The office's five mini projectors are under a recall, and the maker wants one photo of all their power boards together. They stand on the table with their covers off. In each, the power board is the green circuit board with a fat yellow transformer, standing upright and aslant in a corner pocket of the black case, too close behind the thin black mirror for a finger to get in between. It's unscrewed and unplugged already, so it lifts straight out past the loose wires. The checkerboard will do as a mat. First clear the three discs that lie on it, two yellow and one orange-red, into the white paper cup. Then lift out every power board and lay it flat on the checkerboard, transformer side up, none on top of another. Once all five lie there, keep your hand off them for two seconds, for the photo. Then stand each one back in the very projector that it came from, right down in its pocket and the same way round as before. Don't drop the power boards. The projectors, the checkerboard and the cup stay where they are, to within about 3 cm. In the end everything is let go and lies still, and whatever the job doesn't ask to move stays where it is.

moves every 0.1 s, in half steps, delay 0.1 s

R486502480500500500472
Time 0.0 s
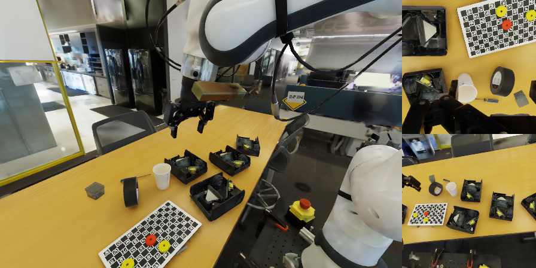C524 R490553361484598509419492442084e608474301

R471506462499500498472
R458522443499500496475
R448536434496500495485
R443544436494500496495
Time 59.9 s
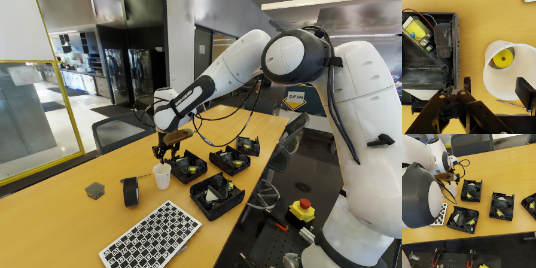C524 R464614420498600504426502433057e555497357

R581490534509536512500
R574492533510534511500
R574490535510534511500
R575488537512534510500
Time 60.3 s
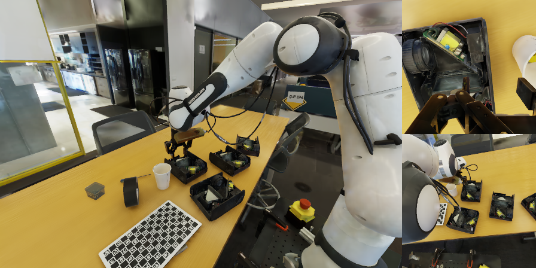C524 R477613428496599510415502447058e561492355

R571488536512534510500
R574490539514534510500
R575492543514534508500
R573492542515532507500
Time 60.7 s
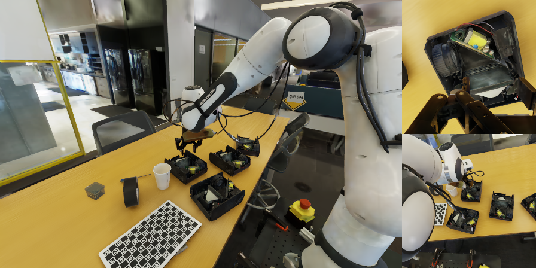C524 R489612434494598517407501463058e566488353

R573492544515532505500
R574494545517534505500
R569494543515532505500
R567494544517532505500
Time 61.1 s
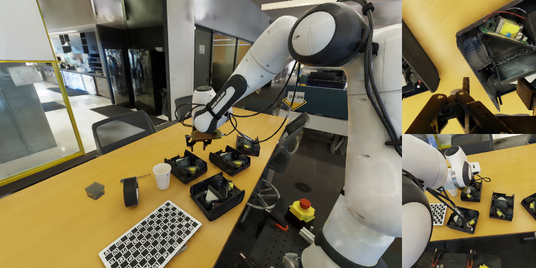C524 R501612442496597525402501480058e569486352

R567494544517532505500
R562494541516532503500
R563496543516532503500
R563496545518532502500
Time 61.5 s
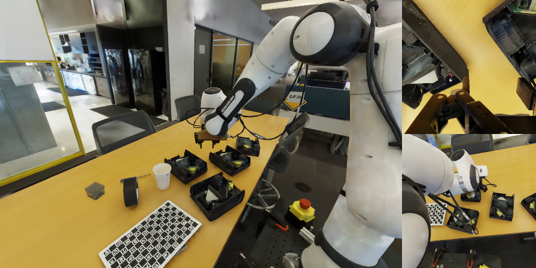C524 R513611450500595532400501497058e571485351

R561496544515530501500
R563498545517532500500
R563500550517532500500
R559502551517530500500
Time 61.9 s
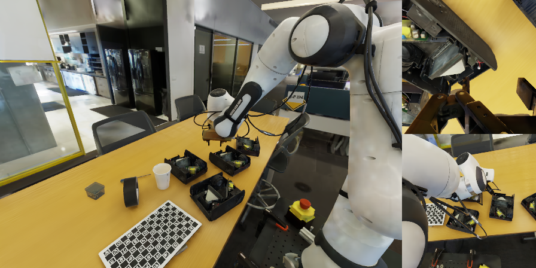C524 R525611457507592539401501515058e571485351

R560504553516530498500
R561508557516532496500
R557510558516530496500
R557510564517530494500
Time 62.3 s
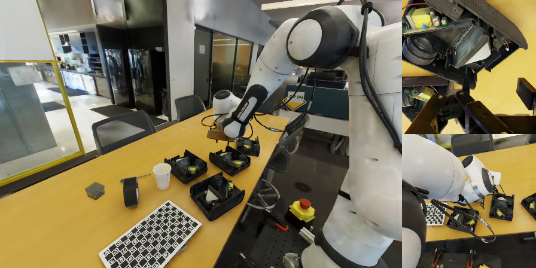C524 R538610462515589543405500532058e571485352

R560510570518532491500
R556508571518530491500
R558510572517530489500
R561510574517532488500
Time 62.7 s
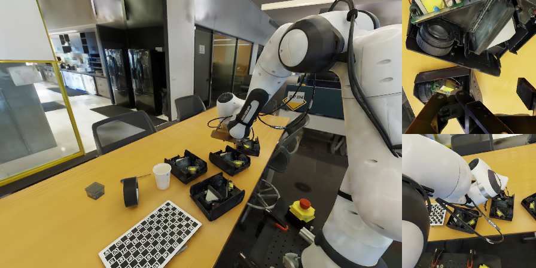C524 R549612469524586546412499547058e568488354

R560508572514532486500
R563508573515532484490
R563510575515534482490
R561510574515532482493
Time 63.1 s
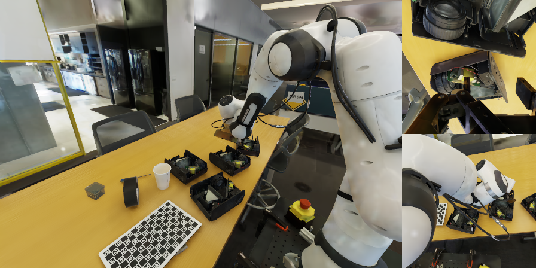C524 R561613476534582546421499562052e565492358

R561514574515532482500
R562518575513534483500
R558520572511532483500
R550526567510526486500
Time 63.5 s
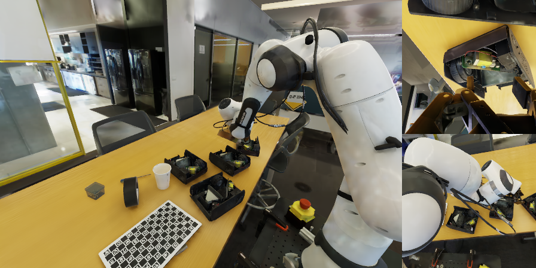C524 R572614484547577543433500574049e561497362

R539532560509520488500
R529532551505514490500
R521530546504512492500
R512524540504510492500
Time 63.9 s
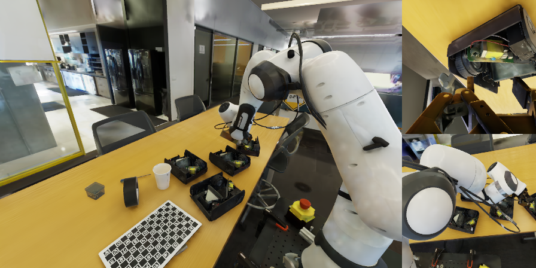C524 R580618489555573541441500580049e558504367

R509520535502508495500
R505518530502506495500
R501516527502504495500
R498518524
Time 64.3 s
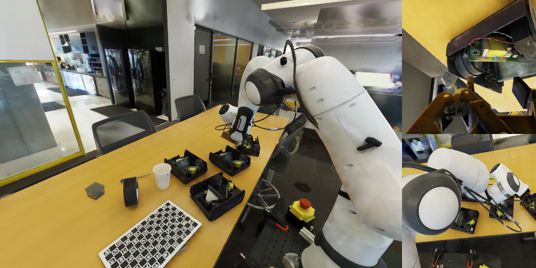C524 R583621492557572540443500582049e557508370

R497520522
R496520523
R493516522
R491512522
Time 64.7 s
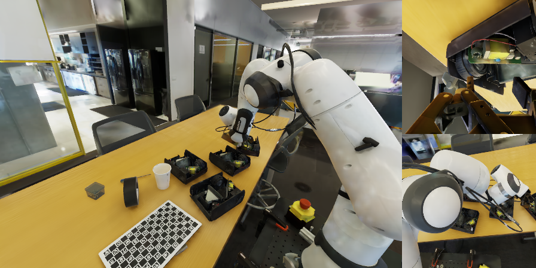C524 R584622492558571539444500583049e557509371

R490510521
R490508519
R490508519
R490508519
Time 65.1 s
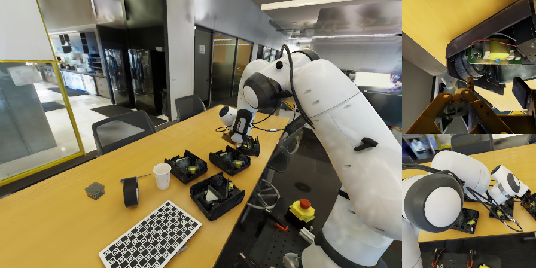C524 R584623493558571540444500583049e556510371

R491508516
R495508510
R498504505
hold
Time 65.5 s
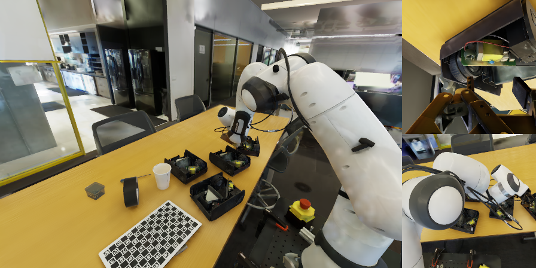C524 R583624495559570540444499583049e556512372

hold
R499498496
R498498494
R498500494
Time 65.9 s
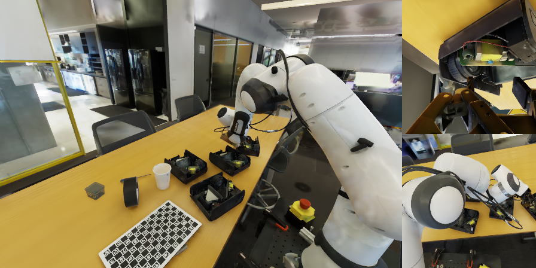C524 R583624496559570540444500583049e555513373

R498498494
R499498496
R501496496
R501496496
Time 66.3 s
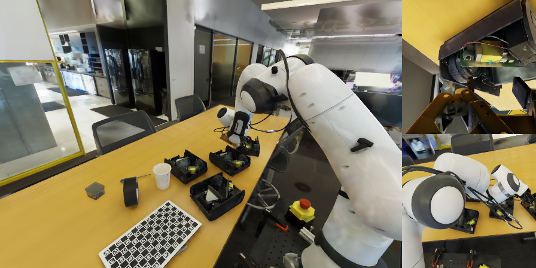C524 R583624495559570540444500583049e555513373

R501496496
R499498496
R501498496
R501500496
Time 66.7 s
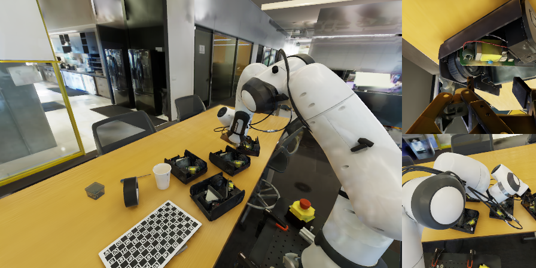C524 R583624496559570540444500583049e556513373

R501502496
R501502496
R501502496
hold
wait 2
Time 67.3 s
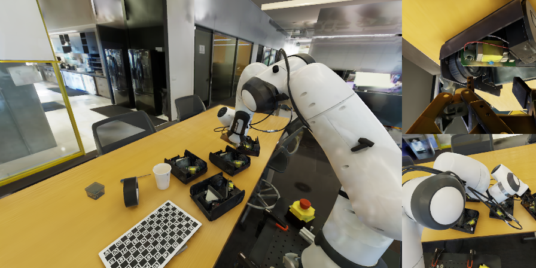C524 R583624495559570539444500583049e556512373

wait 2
R501508504500502500500
R502516506
R505530509500504500500
R509536512500506500500
R507534514
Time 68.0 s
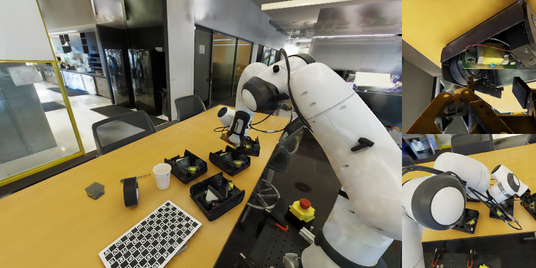C524 R583625494559571538445500583049e556512373

R507534519
R506530523
R505530526
R505530526
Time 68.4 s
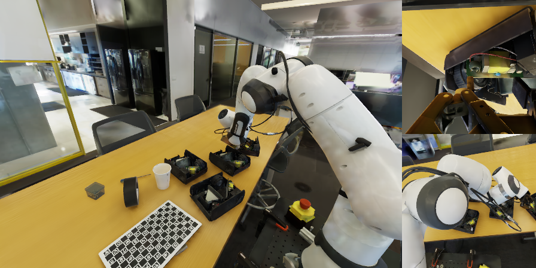C524 R584629494559572537446501584049e556514374

R504530524
R502526523
R500524523
R500522523
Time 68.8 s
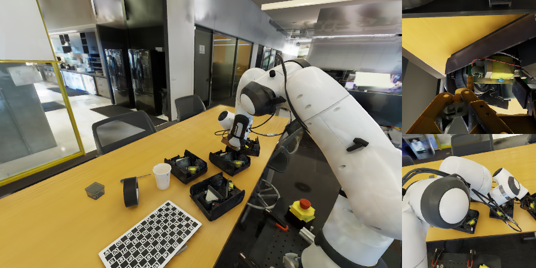C524 R585631493560572536446502584049e556516375

R500518523506500500500
R498516524506500500500
R498514524507500502500
R498514524507500502500
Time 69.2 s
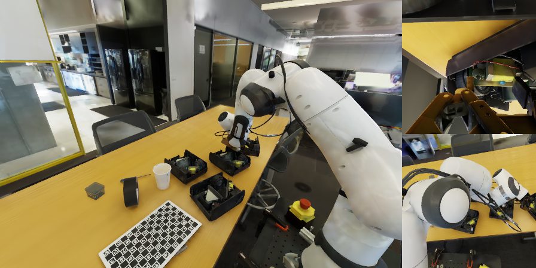C524 R586632493560572536446503584049e556516375

R498514524507500502500
R497514522507500502500
R498512518
R498510511
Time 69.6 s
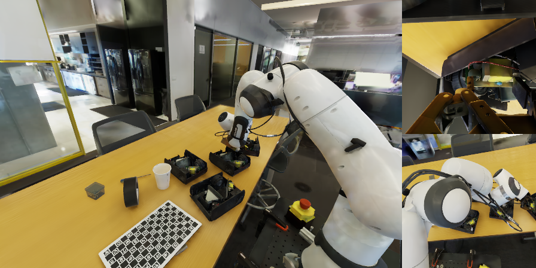C524 R585633495560571537447501585049e556518376

R500506506
hold
R498494501
R497494499
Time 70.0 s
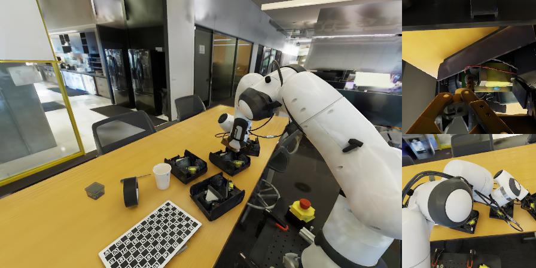C524 R586634497559571538447500585049e555520377

R497494499
R497494499
R497494499
R497496497
R497496497
R499496496
R499496496
R499498496
R500498494
R500500494
R500500494
R502500493
R502500493
R502500493497500499460
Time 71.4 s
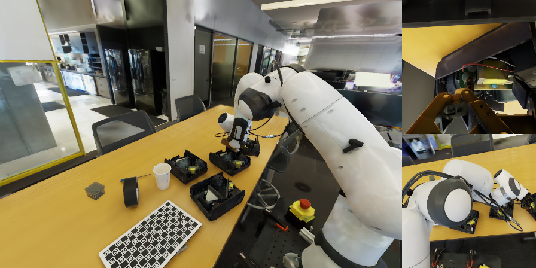C524 R585634497559571538446499584049e555520377

R502500493497500499460
R502500495497500499460
R505498496498500501464
R508498497498502501466
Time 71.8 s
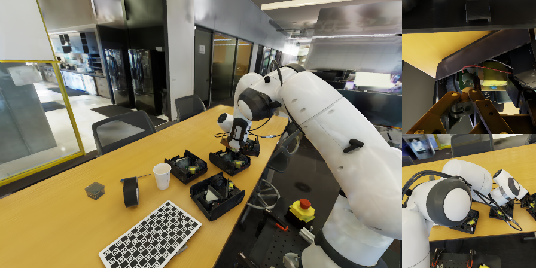C524 R584634497559571538446499584035e555520377

R508500497498502501466
R506500500499500498466
R505500502
R505500502
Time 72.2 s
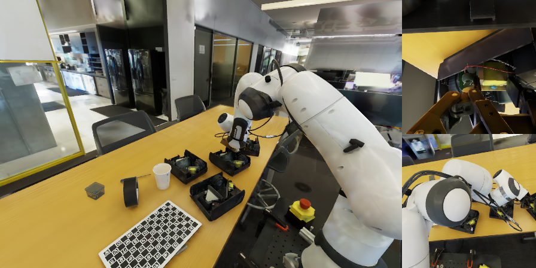C524 R585634496559571538446500584035e555519377

R505498502
R503498503
R502492499
R501484497
R502468493
R501450491
R501428491
R499412492
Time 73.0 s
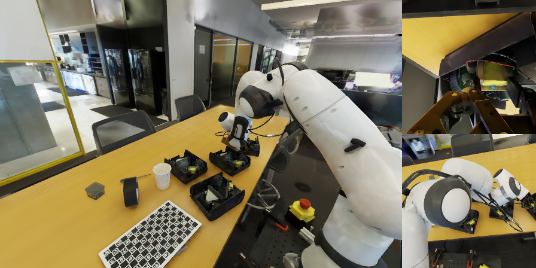C524 R586631496559571538446500584035e556517376

R491396482
R483386472500498500490
R466408448495492504490
R452436428493486509490
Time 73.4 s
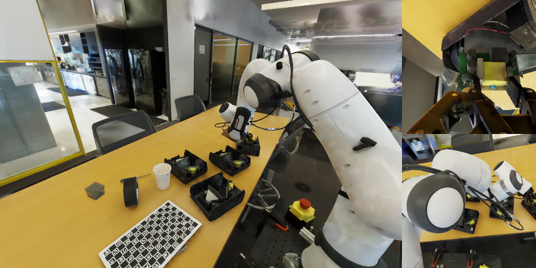C524 R585618495558572538446499584035e558509371

R445460414490480512490
R454478427491484510490
R450484427490480512490
R444488429491476516490
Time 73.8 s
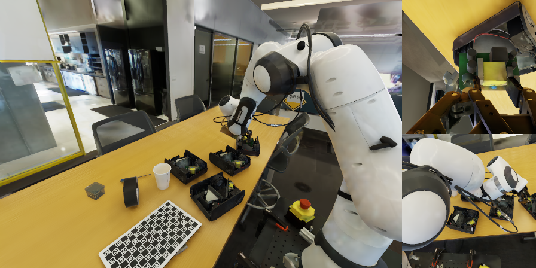C524 R578611485553576538441501581035e561498363

R436488423490472519490
R445488437491476516490
R444486433491476516490
R439486433489476517490
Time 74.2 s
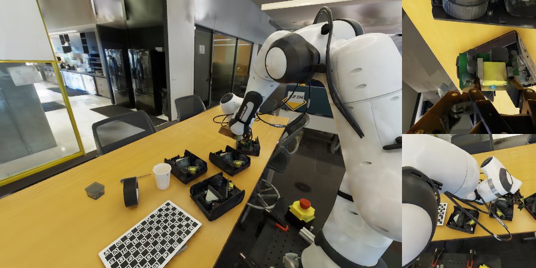C524 R571611475544582538433502574035e565491357

R434488424488474519490
R446490439491478516490
R445490437491478516490
R442490434489478517490
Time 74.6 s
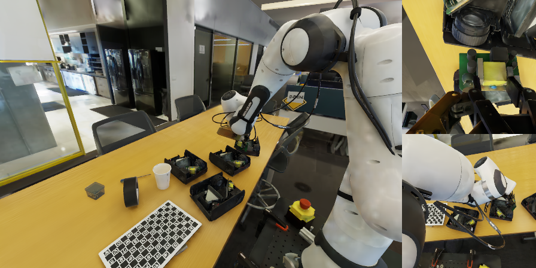C524 R563610466535586536425503566035e571486352

R435492426485476518490
R446492441489480517490
R446492441489480517490
R446492439487480517490
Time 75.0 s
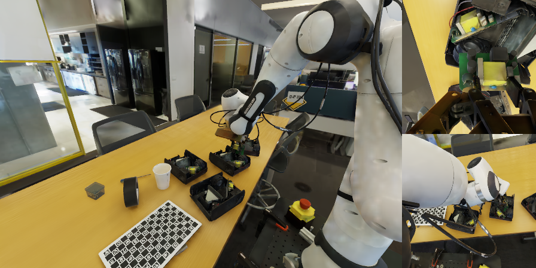C524 R555610456526591533418503557035e575482348

R440494430485478516490
R450494446488482515490
R452492443488482513490
R451494441486480514490
